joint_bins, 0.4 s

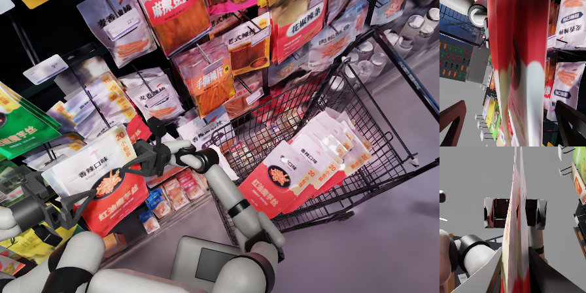R joints -14 9 -44 -101 64 28 -88, 281 149 1237, -55 42 72, 42 89 -20, 22. L joints 37 58 119 -139 35 -83 -73, 208 202 1305, 73 -44 -52, 38 90 -22, 90. Camera 116 -202 1954, 32 17 -93, 19 -98 -11

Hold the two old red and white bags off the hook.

129 128 126 126 128 128 131 44 128 128 128 128 128 128 128 253
